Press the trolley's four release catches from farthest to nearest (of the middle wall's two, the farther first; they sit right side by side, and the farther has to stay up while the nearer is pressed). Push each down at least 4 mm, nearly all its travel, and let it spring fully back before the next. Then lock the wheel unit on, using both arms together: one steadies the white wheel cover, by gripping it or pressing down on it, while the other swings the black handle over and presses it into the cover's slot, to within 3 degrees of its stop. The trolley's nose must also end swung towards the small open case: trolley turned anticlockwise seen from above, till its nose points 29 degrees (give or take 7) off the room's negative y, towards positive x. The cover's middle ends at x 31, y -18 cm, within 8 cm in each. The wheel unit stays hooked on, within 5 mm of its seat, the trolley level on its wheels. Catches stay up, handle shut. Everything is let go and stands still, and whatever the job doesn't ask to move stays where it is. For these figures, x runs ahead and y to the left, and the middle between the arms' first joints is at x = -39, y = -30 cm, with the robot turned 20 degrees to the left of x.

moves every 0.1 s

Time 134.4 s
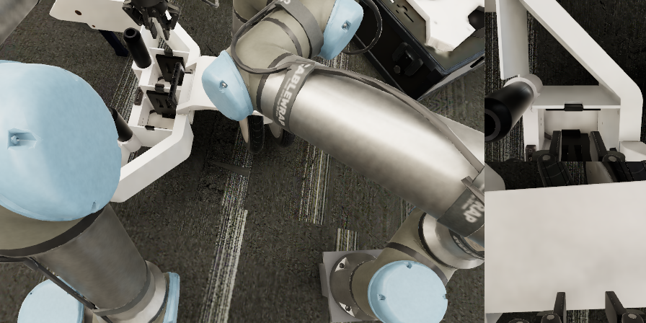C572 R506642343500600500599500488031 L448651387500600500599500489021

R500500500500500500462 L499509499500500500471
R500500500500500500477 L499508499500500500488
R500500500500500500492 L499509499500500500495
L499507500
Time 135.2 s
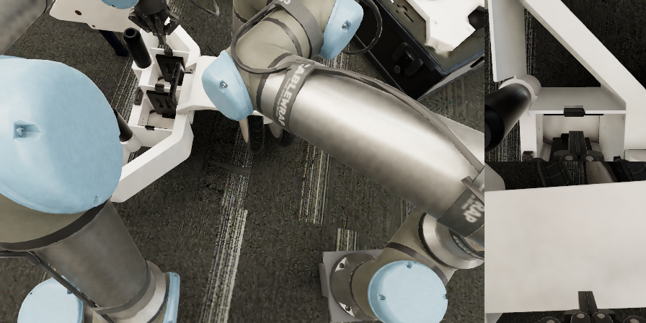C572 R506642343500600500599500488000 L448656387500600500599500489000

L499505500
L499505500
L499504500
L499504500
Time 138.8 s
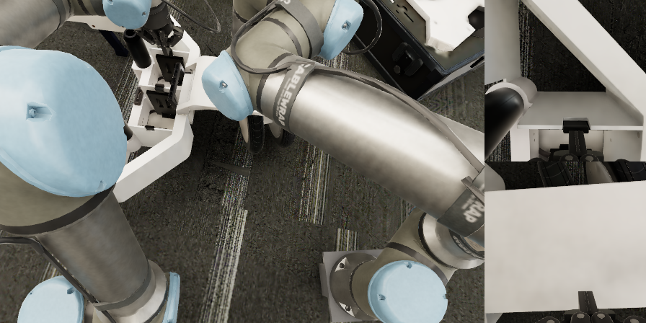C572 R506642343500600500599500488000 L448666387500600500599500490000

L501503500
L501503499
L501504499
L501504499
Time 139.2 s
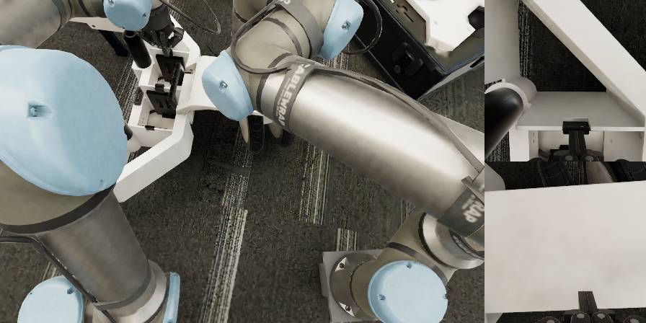C572 R506642343500600500599500488000 L448667387500600500599500490000

L501504500
L501504500
L501503500
L501503500
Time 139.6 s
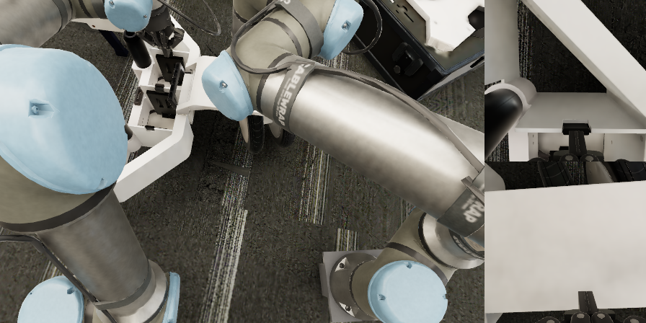C572 R506642343500600500599500488000 L448668387500600500599500490000

L501503499
L501502499
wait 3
L500495499
L500489499
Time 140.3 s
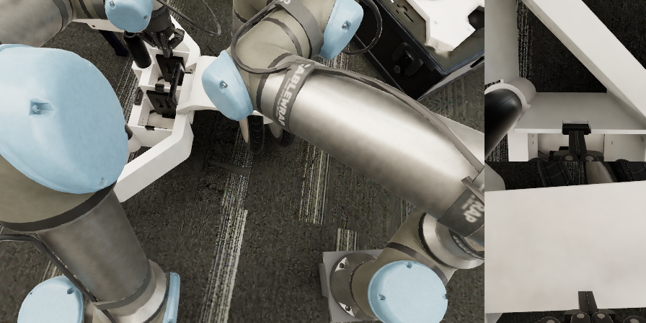C572 R506642343500600500599500488000 L448668386500600500599500490000

L501489500
L500490497
L500492493
L499493488
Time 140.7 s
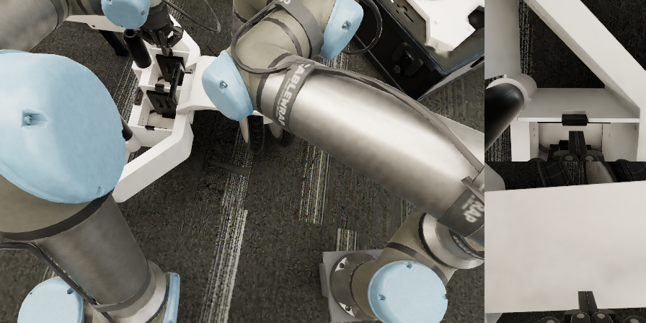C572 R506642343500600500599500488000 L448665385500600500599500490000

L498496486
L498498485
L498498484
L498498485
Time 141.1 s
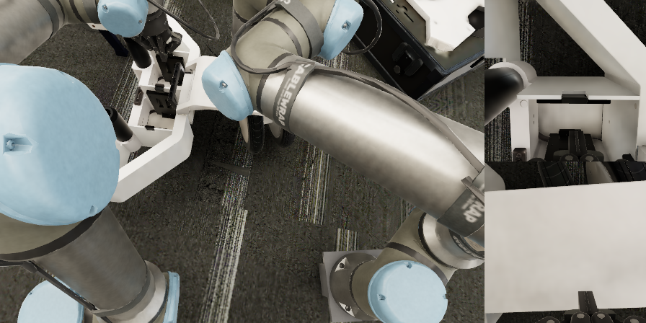C572 R506642343500600500599500488000 L447664379500600500599500490000

L498498484
L498498485
L498499484
L498499485
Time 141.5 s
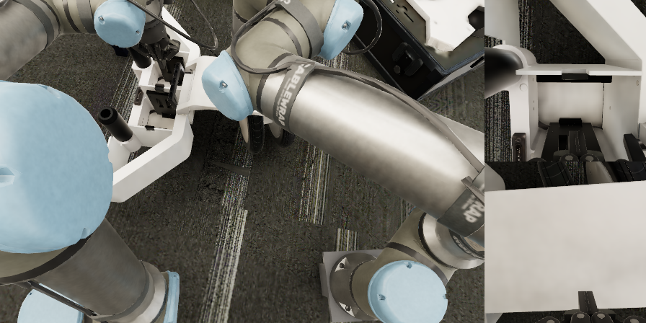C572 R506642343500600500599500488000 L447664373500600500599500490000

L498499485
L499498491
L499498491
L499498491
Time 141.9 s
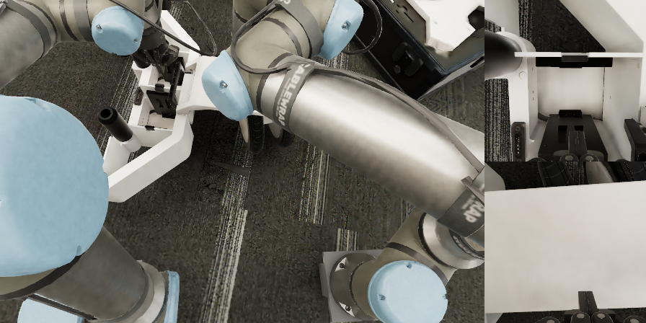C572 R506642343500600500599500488000 L446664369500600500599500490000

L499498490
L499499492
L499499492
L498499492
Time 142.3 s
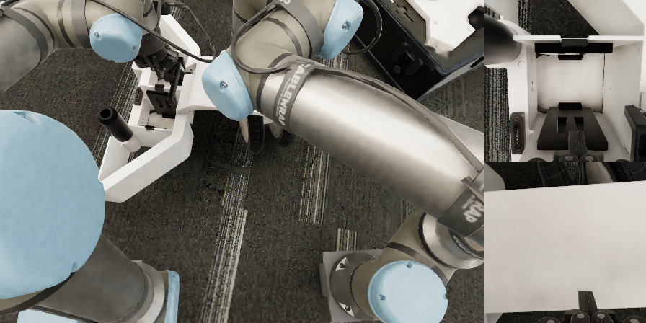C572 R506642343500600500599500488000 L446664366500600500599500490000

L498498493
L499499494
L499499494
L499499495
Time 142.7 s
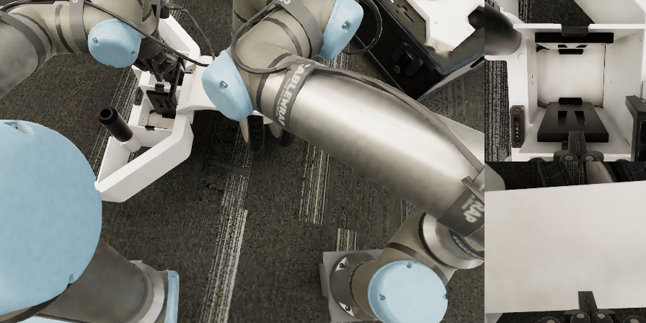C572 R506642343500600500599500488000 L446664364500600500599500490000

L499499495
L500499497
L500501498
L500501500
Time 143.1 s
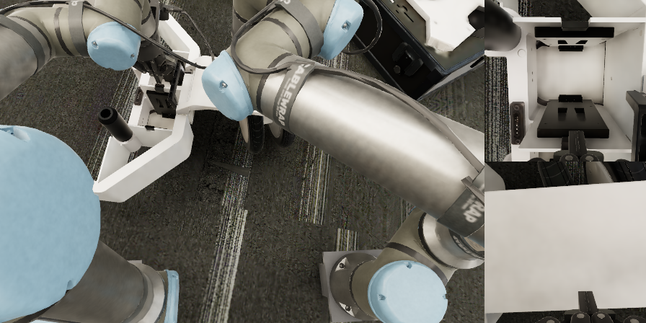C572 R506642343500600500599500488000 L446665363500600500599500490000

L500502499
L500502499
L500503499
L500503500
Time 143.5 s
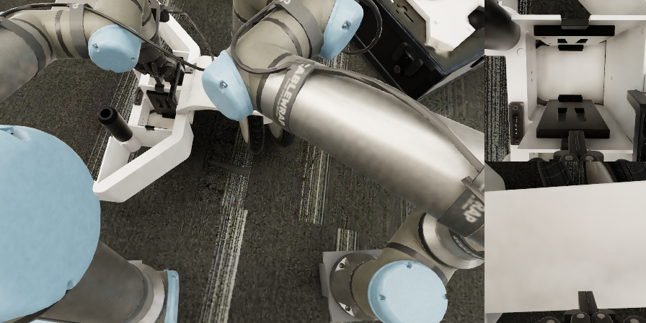C572 R506642343500600500599500488000 L446665362500600500599500490000

L500503500
L500502500
L500502500
L500503500
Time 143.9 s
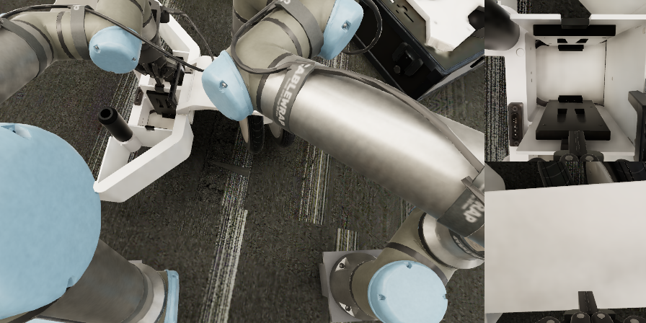C572 R506642343500600500599500488000 L446666362500600500599500490000

L500503500
L500503500
L500503500
L500503500
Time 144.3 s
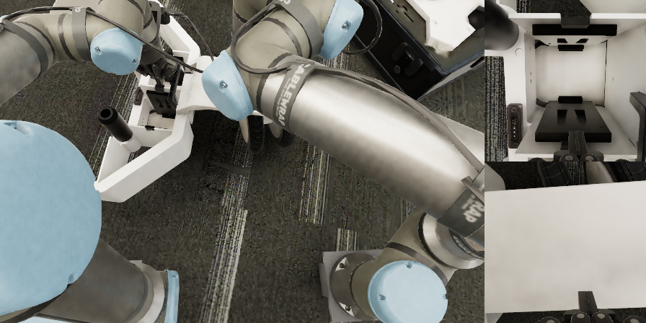C572 R506642343500600500599500488000 L446667362500600500599500490000

L500502500
L500502500
L500502500
hold
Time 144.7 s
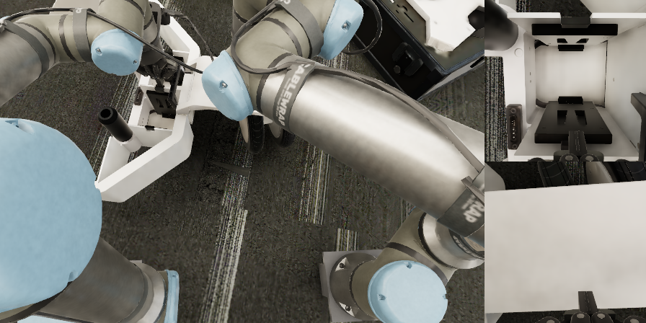C572 R506642343500600500599500488000 L446668362500600500599500490000

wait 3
L500496500
L500491500
L499488498
L499488496
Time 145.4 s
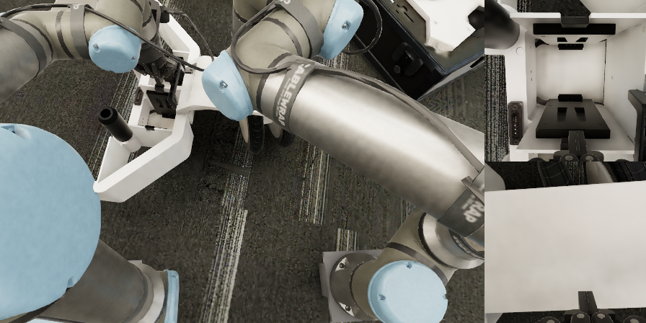C572 R506642343500600500599500488000 L446665362500600500599500490000

L499492493
L499496491
L499498493
L498498494
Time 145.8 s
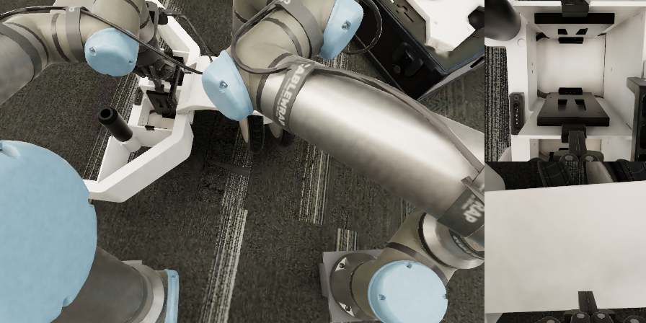C572 R506642343500600500599500488000 L445664359500600500599500490000

L499498494
L499499493
L499499494
L499500495
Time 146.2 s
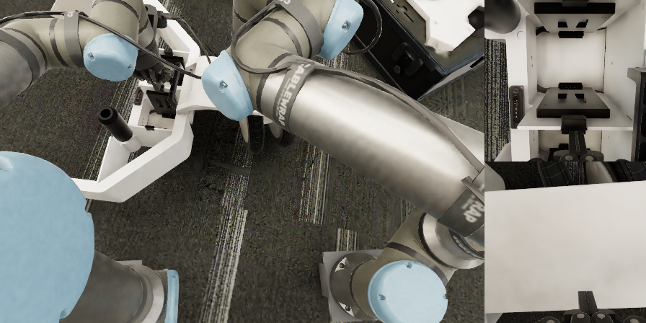C572 R506642343500600500599500488000 L445665357500600500599500490000

L499500495
L499501496
L499501498
L499502500
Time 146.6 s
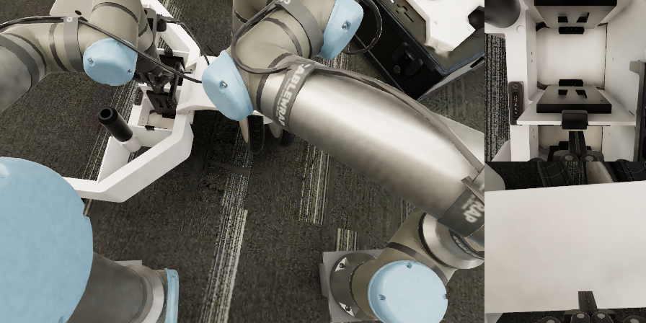C572 R506642343500600500599500488000 L445665355500600500599500490000

L500502500
L500503500
L500502500
L500502500
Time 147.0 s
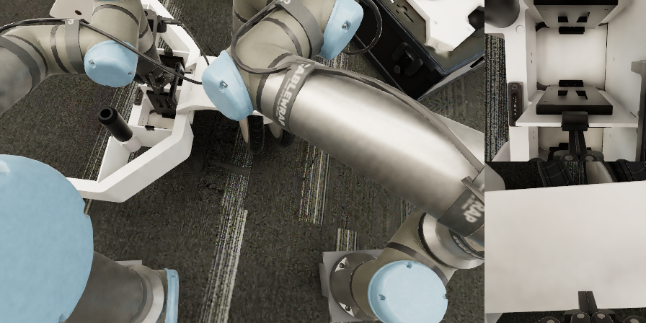C572 R506642343500600500599500488000 L445666355500600500599500490000

L500502500
L500502500
L500502501
L500502501
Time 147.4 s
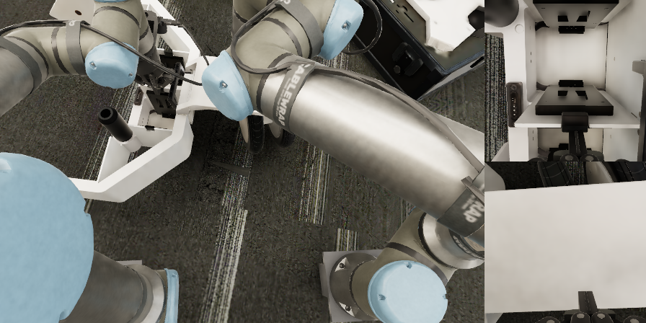C572 R506642343500600500599500488000 L445667355500600500599500490000

L500503501
L500503500
L500503500
L500502500
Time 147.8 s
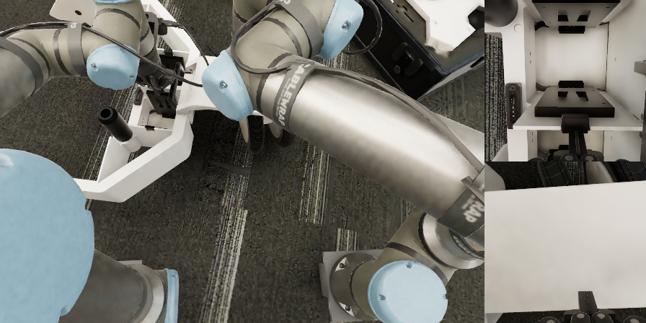C572 R506642343500600500599500488000 L445668355500600500599500490000

hold
L500501500
L500502500
hold
hold
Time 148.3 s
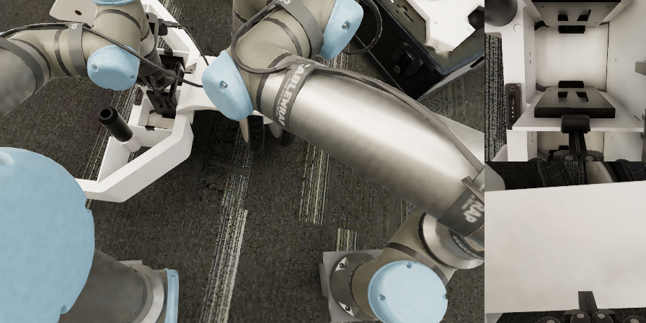C572 R506642343500600500599500488000 L445668355500600500599500490000

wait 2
L500495500
L500489500
L500488500
L500490498
L499492495
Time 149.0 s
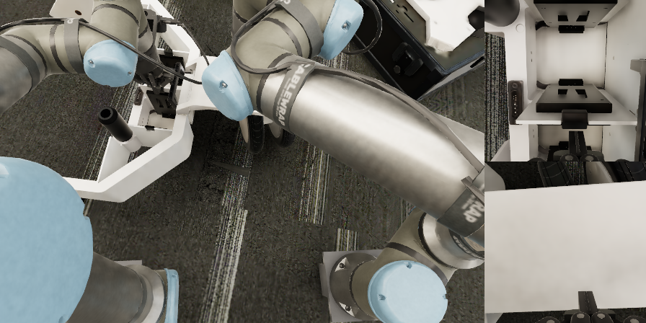C572 R506642343500600500599500488000 L445665355500600500599500490000

L499493490
L498496487
R501504501 L498498486
R502509501 L498498486
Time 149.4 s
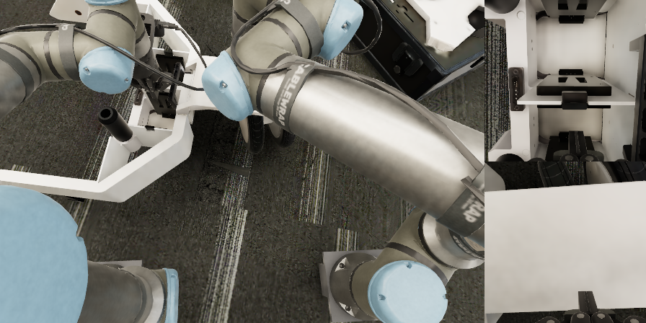C572 R506642343500600500599500488000 L444664350500600500599500490000

R503512501500499500500 L498498486
R503513501 L498499486
R503513502 L498499487
R503513502 L498499486
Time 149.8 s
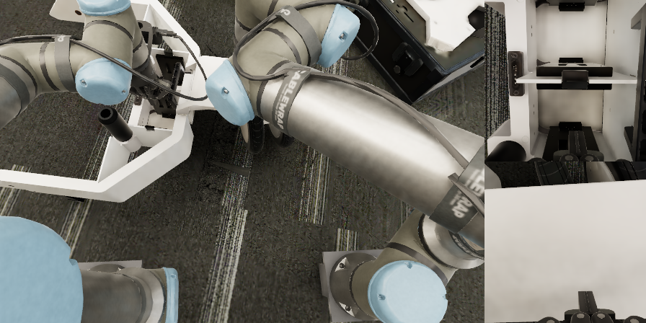C572 R507647343500600500599500488000 L444664345500600500599500490000

R503513501500499500500 L498498486
R502513501 L498498486
R501512500 L499498487
R501510500 L499499487
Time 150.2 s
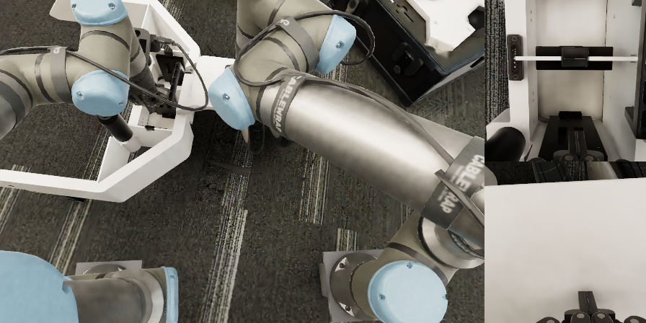C572 R508651344500600500599500489000 L443664340500600500599500490000

R501506500 L499499491
R501504500 L498499492
R500503500 L498498492
R500503500 L499499491
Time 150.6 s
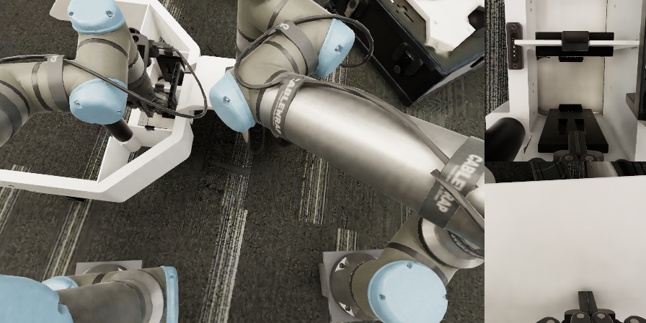C572 R508652344500600500599500489000 L443664336500600500599500490000

R500502500 L499499492
R500502500 L499499492
R500502500 L498498492
R500502500 L499499494
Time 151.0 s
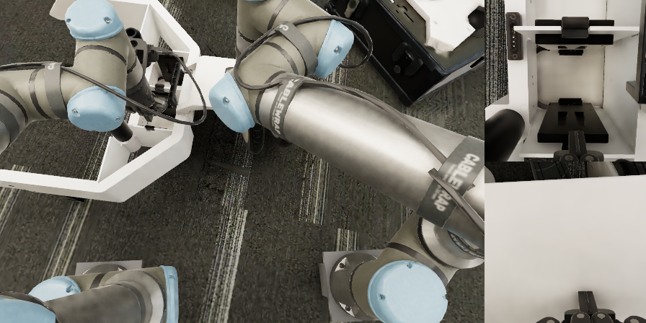C572 R508652344500600500599500489000 L443664334500600500599500490000

R501502500 L499500495
L499500495
L499500495
L499500496
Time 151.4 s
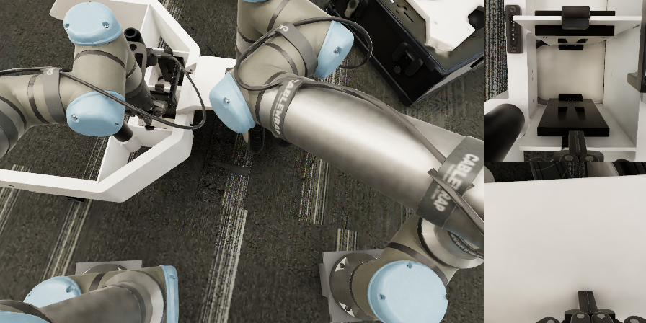C572 R508653344500600500599500489000 L442665331500600500599500490000

L500502498
R500501500 L500502499
L500503500
R500502500 L500503500
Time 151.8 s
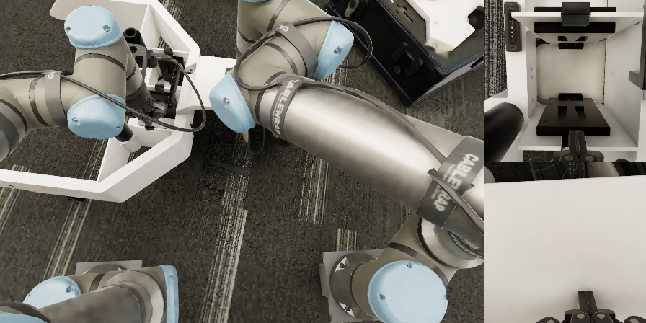C572 R508653344500600500599500489000 L442665331500600500599500490000

L500503500
L500502500
L500502500
hold
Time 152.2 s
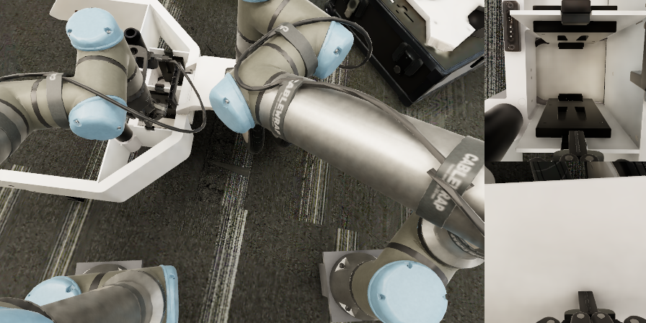C572 R508653344500600500599500489000 L442666331500600500599500490000

L500502500
L500502500
L500503500
L500503500
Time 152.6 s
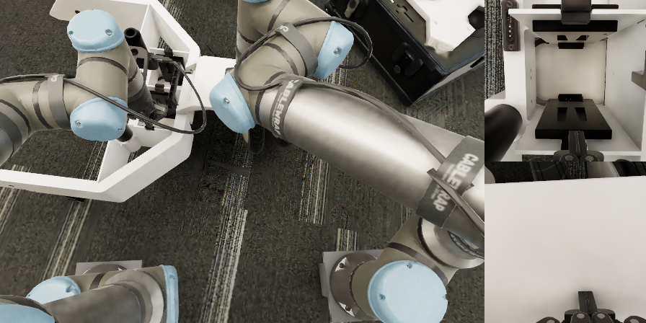C572 R508653344500600500599500489000 L442667331500600500599500490000

L500503500
L500502500
L500502500
hold
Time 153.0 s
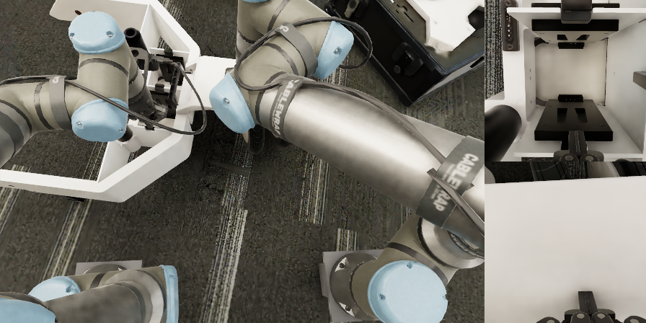C572 R508653344500600500599500489000 L442668331500600500599500490000

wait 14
L500495500
L500489500
L500484501
L500483503
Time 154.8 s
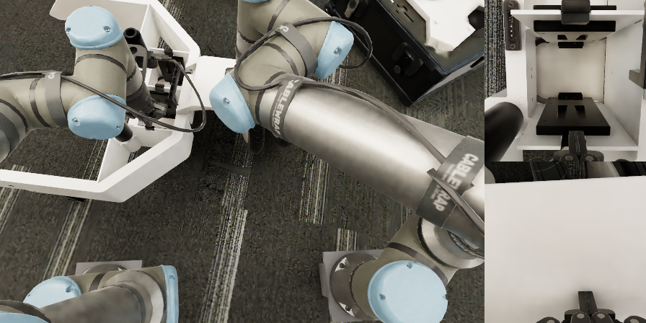C572 R508653344500600500599500489000 L442665331500600500599500490000

L501487508
L502490512
L503494515
L503496516
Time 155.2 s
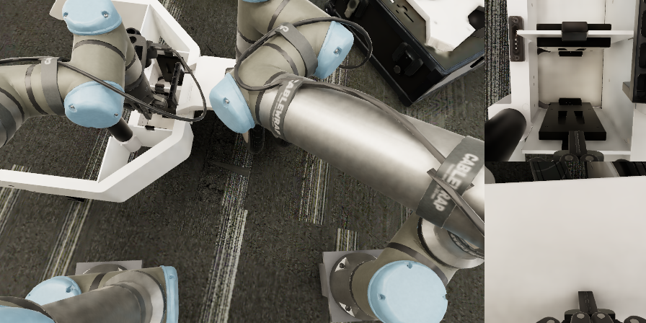C572 R508653344500600500599500489000 L443662334500600500599500490000

L503498516
L503498516
L503498515
L503498516
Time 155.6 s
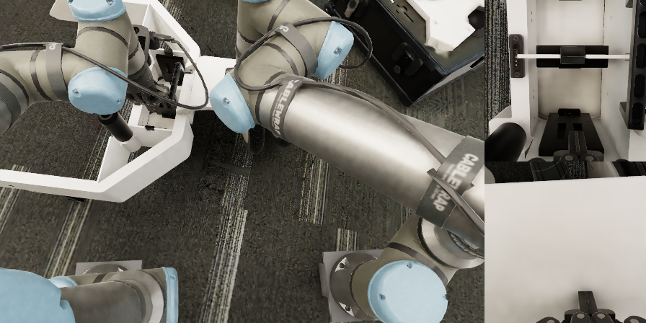C572 R508653344500600500599500489000 L444661340500600500599500490000

L503498516
L503498516
L503498515
L503498516
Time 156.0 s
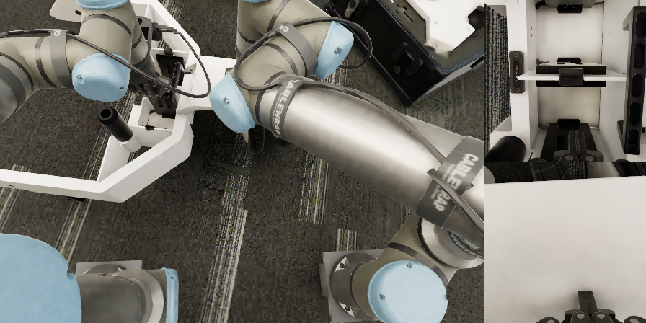C572 R508653344500600500599500489000 L445661346500600500599500490000

L503497516
L504497516
L507498513
L510499512
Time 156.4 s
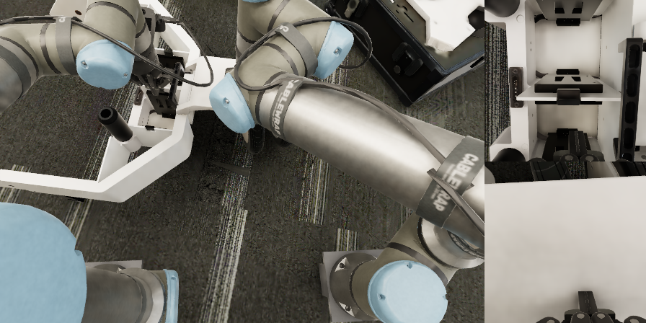C572 R508653344500600500599500489000 L446660351500600500599500490000

L513499509
L514498507
L515498502
L515499500
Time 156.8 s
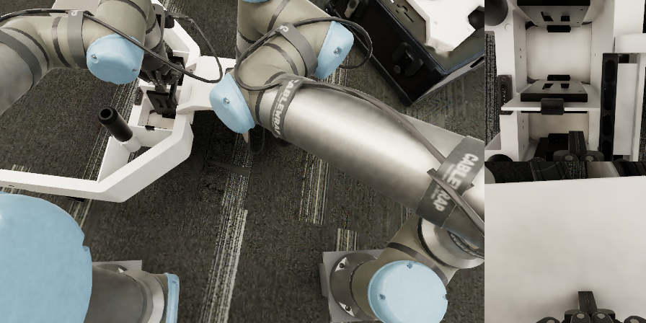C572 R508653344500600500599500489000 L450660353500600500599500490000

L511499499
L510499500
L510499500
L511499500
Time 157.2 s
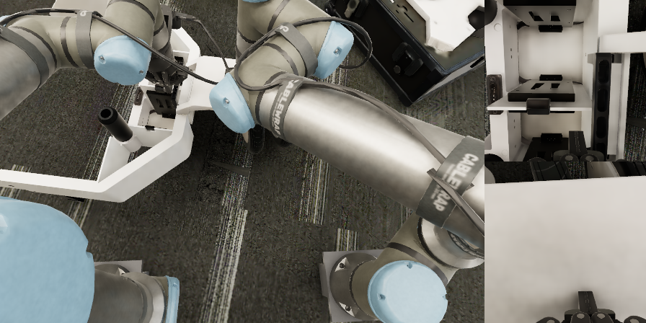C572 R508653344500600500599500489000 L455660353500600500599500490000

L510499500
L509499500
L509500500
L508500499
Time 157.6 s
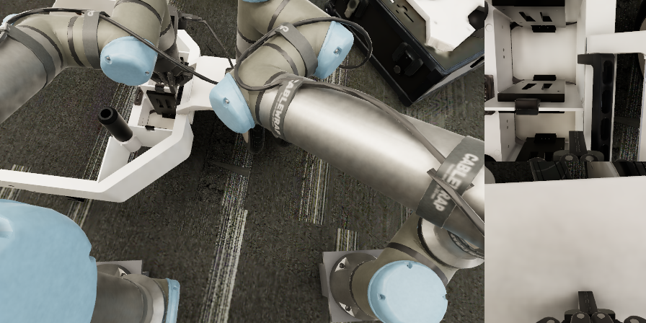C572 R508653344500600500599500489000 L458660352500600500599500490000

L508499500
L507499500
L506499500
L505499500
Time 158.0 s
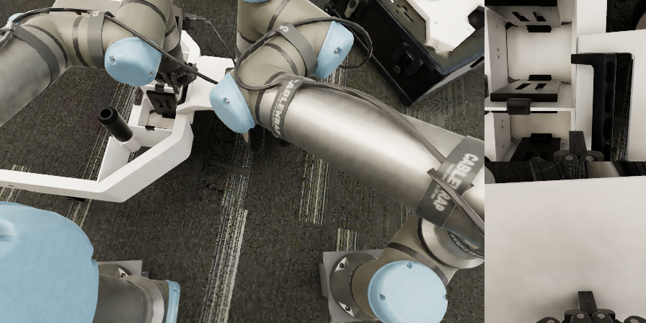C572 R508653344500600500599500489000 L460660352500600500599500490000

L505499500
L504499500
L504499500
L504499500
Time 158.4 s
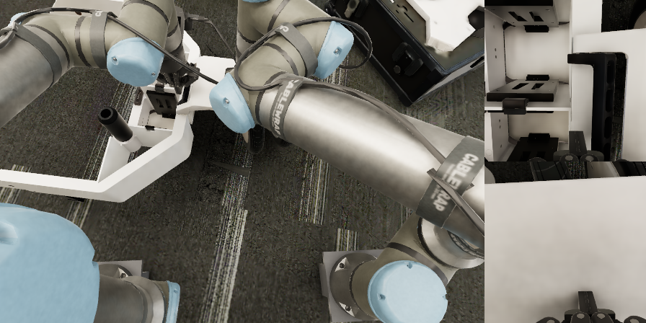C572 R508653344500600500599500489000 L461660352500600500599500490000

L504499500
L504499500
L504499500
L504499501
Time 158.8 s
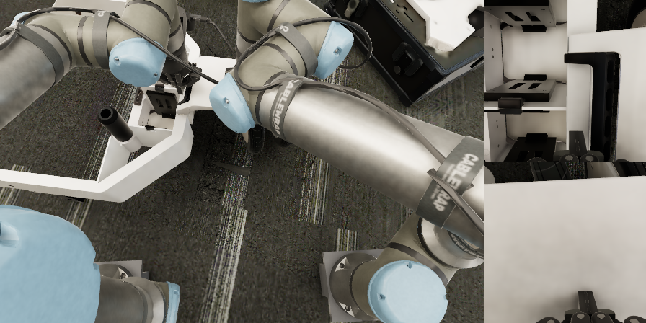C572 R508653344500600500599500489000 L462660352500600500599500490000

L503499501
L503499501
L504500500
L504500500
